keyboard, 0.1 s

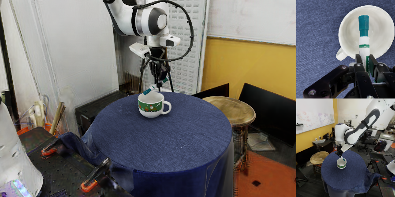R 34 346 816, 0 100 1, -40 -1 92, 17. Camera 501, -1 46 89, 100 3 0

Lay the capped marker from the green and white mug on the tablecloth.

> d3 s6 x17
